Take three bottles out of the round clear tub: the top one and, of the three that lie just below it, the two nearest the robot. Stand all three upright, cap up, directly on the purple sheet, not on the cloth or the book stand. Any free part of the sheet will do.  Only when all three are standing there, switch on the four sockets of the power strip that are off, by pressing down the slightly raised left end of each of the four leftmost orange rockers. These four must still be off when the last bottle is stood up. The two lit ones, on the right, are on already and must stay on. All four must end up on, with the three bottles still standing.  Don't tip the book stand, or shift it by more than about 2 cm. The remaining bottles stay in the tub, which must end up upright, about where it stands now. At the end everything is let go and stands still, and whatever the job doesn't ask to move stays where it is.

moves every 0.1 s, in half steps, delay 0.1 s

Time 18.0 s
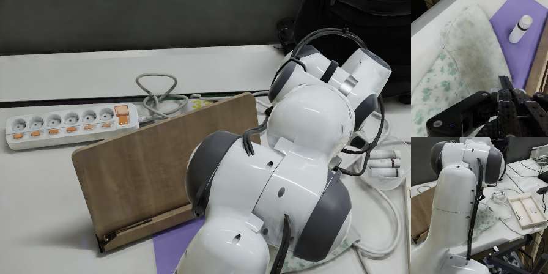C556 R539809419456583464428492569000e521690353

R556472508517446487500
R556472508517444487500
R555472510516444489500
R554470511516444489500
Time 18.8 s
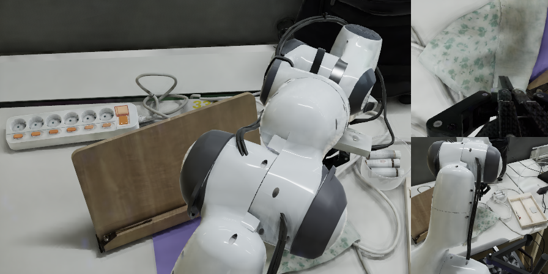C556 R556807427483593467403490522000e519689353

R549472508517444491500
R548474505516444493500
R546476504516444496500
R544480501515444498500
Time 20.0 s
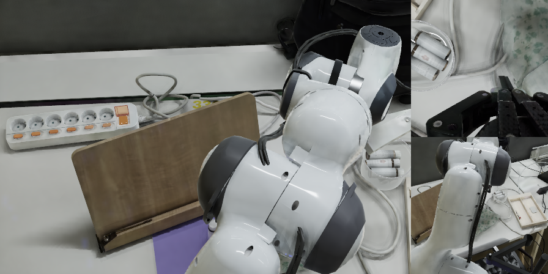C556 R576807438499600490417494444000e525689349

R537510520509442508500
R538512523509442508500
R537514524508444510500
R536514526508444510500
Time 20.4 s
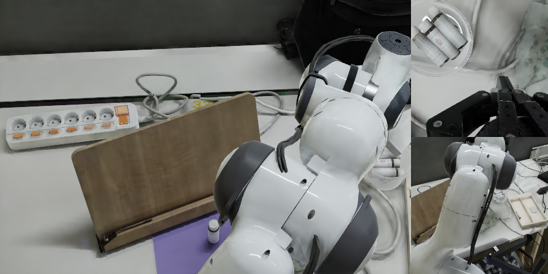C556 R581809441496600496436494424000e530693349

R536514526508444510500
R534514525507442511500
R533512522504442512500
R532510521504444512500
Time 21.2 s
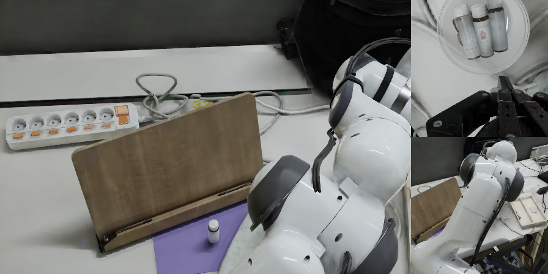C556 R590815448485599502479499402000e541708351

R515500509500468504500
R515500507500470504500
R511498504498474503500
R510498503498476503500
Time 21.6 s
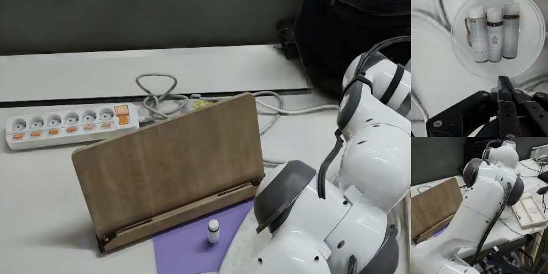C556 R593816450482598502492501400000e543714352

R506496501497482501500
R503494499497486501500
R499492495496490500500
R497490493494492499500
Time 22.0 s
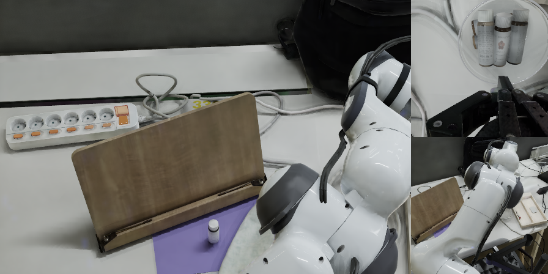C556 R594817451480598503498503400000e544718353

R495488492494492499500
R495488492494492499500
R495490492496494500500
R496494495
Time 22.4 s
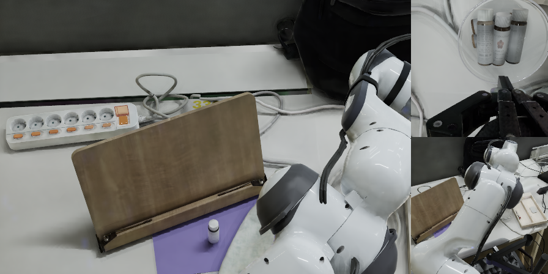C556 R594817451480598501500501400000e544718353

R498498496
hold
hold
hold
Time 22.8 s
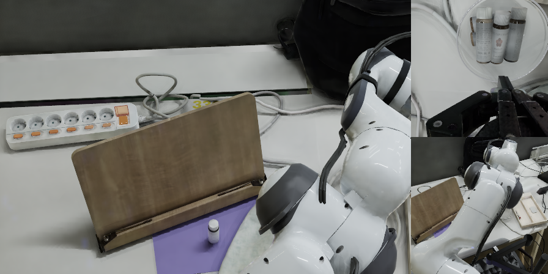C556 R594816451480598500501500400000e544718354

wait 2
R504512500
R506524501
R507546504499504497500
R508562507
R508556510
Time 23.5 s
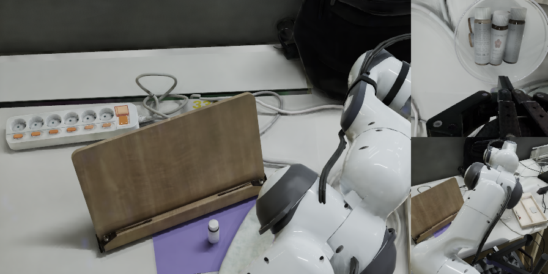C556 R593819450480598499501499400000e544719354

R508548514
R508540514
R510528515504504498500
R511522513504504498500
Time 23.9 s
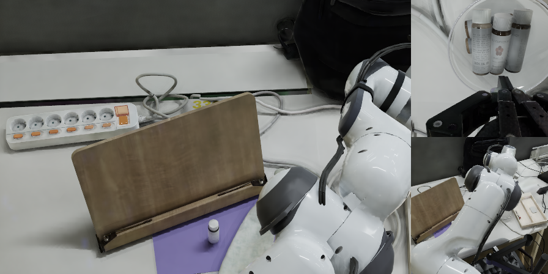C556 R593825450479598498501498400000e544723355

R511524513504504498500
R509528512
R507534511
R507534511
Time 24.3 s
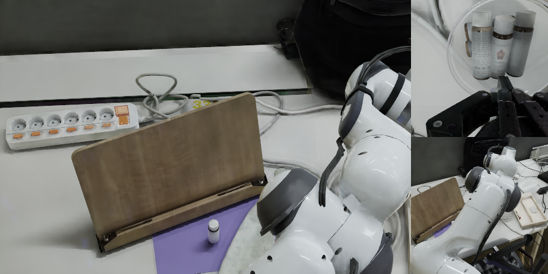C556 R593827450479598498501498400000e544725355

R508534510505502496500
R508526510
R507526509
R507530509
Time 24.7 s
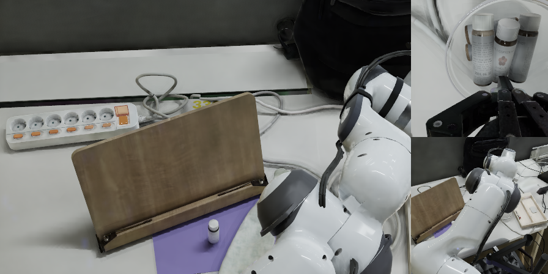C556 R593830450479598499501499400000e544726356

R505534508
R506532506
R506528506
R506526506
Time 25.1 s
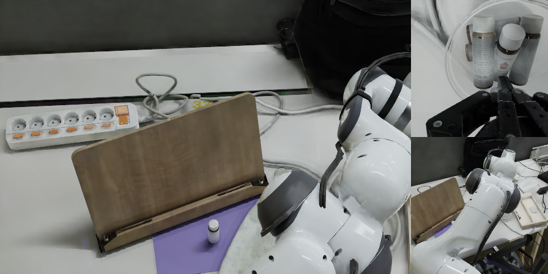C556 R593831450479598499500499400000e544727356

R506526506
R506526506
R506526506
R506524506
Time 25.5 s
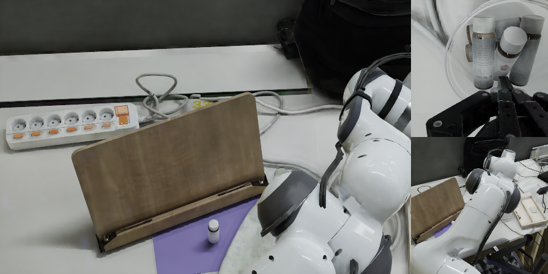C556 R593831450479598499500499400000e544727356

R506522506
R504522505
R504522505
R504522505
R504520505
R504520505
R504520505
R504520505
R504520505
R504520505
R504520505
R504510505
R505498503
R507474504
R508448502
R512428503
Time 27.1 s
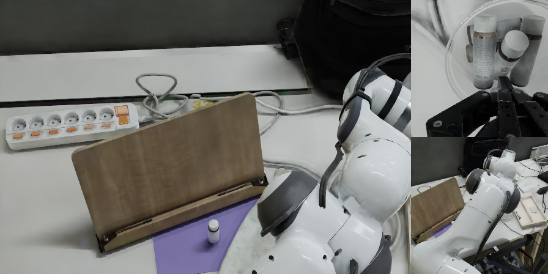C556 R594831451480598500500500400000e544727356

R513412501499502497500
R528422496498504492540
R540440491497508489540
R554464488496510484540
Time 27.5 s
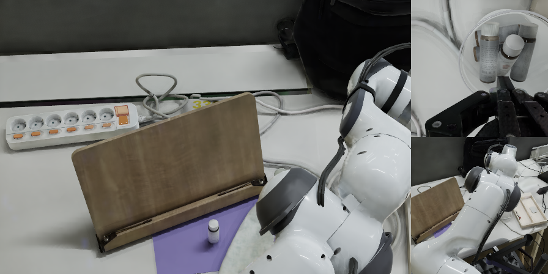C556 R598823452484599502500502400007e544724356

R559482487494512483534
R549488492495512485525
R537500501498512487516
R526510507501510491507
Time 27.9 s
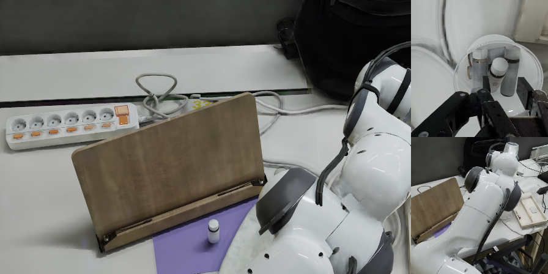C556 R606821450491600500497500400042e544724355

R518514509501508494500
R512516507500508496500
R510514506501508498500
R508512507501508498500
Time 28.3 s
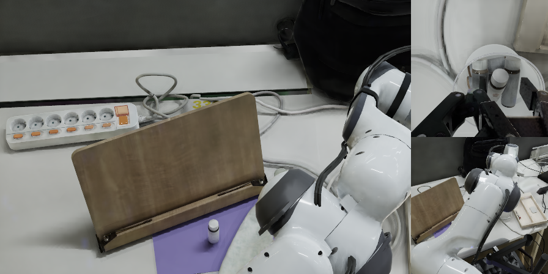C556 R608824450494600500496500400046e544726356

R508510507501506498500
R508510507501506498500
R506510506501506498500
R506508506501506498500
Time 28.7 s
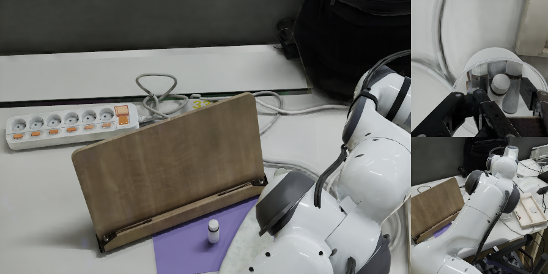C556 R609827450494600500496500400046e544728356

R506502506501506498500
R506496506501506498500
R506492506501506498500
R504492505
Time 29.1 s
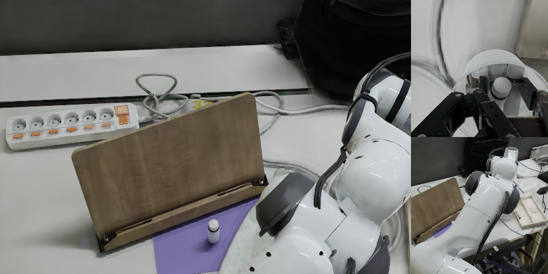C556 R609829450494600500496500400046e544729357

R504492505
R504494505
R502496504
hold
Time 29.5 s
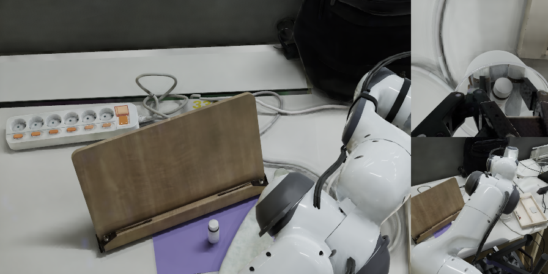C556 R609828450495600501494500400046e544730357

hold
hold
hold
hold
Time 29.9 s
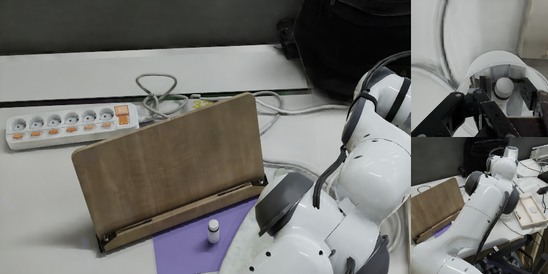C556 R609828451495600501493500400046e544730357

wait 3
R498498499499500502460
R498498499499500502460
R498498499499500502460
R497498498499500502467
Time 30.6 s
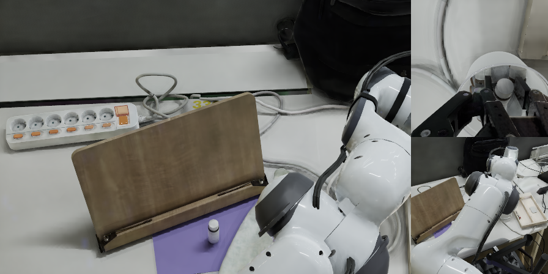C556 R610828451495600501493501400028e544730357

R497498498499500502476
R497500498500500500478
R497490498500500500479
R495482497500500500479
R495468497
R494456494
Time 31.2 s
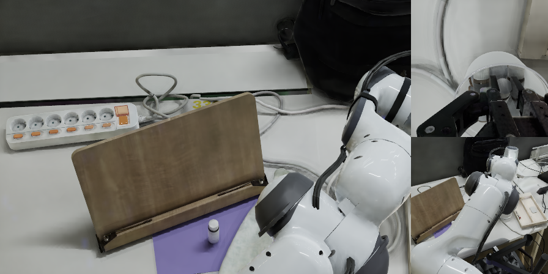C556 R610828451495600501493500400021e544730357

R491432495
R490414494
R486406492
R482404491
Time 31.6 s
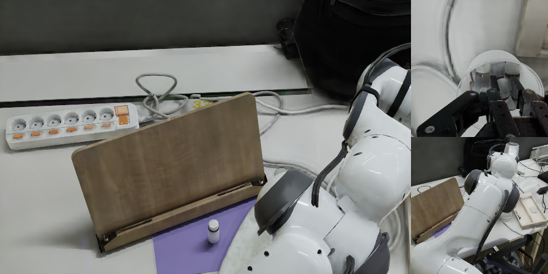C556 R611821451496600501493501400021e544727357

R478424489
R478444487
R478468487
R480484486499500506490
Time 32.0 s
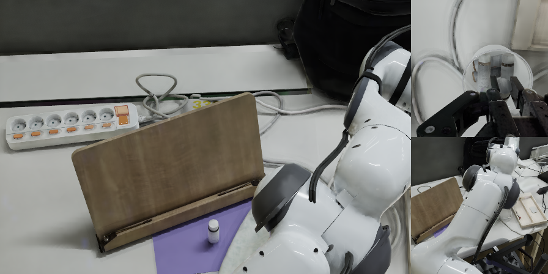C556 R611810452497600500493500400021e543722356

R482492487500500507490
R483492490
R485492491
R486492492
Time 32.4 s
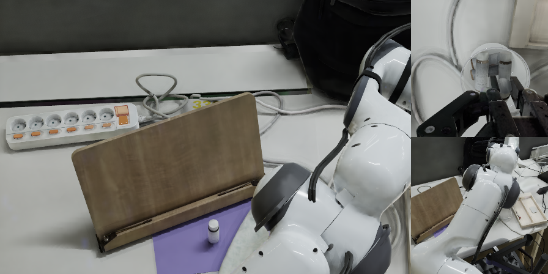C556 R610809451497600500494499400021e542721356

R486492492
R488494493
R490498494
R493502496
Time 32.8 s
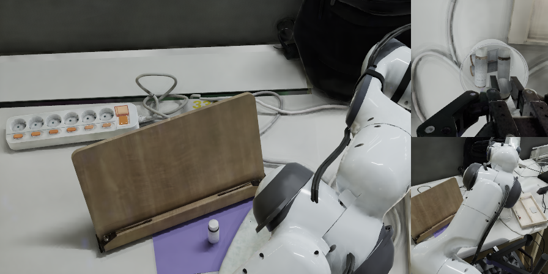C556 R609808450494600500493500400021e543719355

R497504501
R501504503
R504504505
R506502506
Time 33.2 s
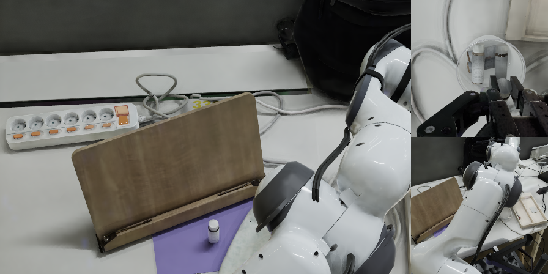C556 R608808450494600500493499400021e543717354

R505502503
R505500503
R503502502
hold
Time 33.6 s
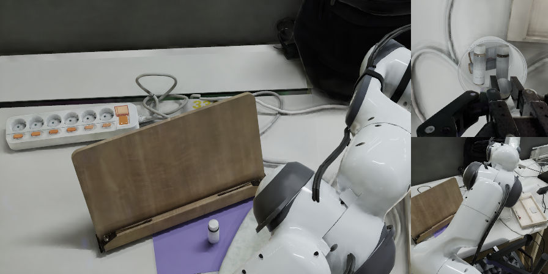C556 R608808450494600500493500400021e543717354

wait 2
R491500495500498496490
R479498488502496492490
R454494472501492487490
R431486452501490482490
R414478434499488478490
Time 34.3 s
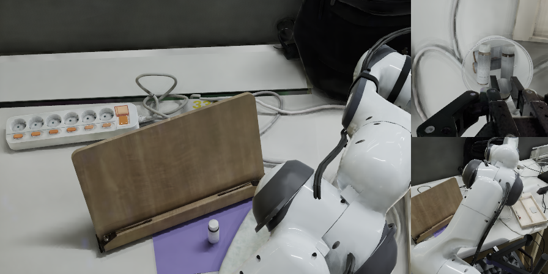C556 R606809451497600504496504400021e542712352

R402472423498488476490
R395472414498488476490
R394474413499490474490
R397474415502490473490
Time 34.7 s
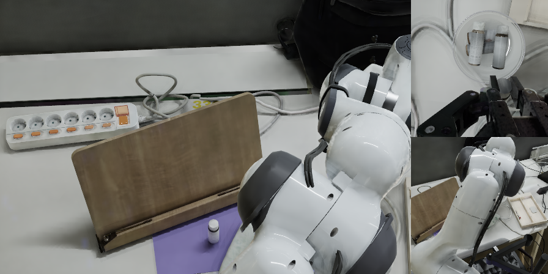C556 R594808446507600507504506400021e536696346

R400474417502490473490
R404472419504490474490
R408470424505490473490
R409468429505490473490
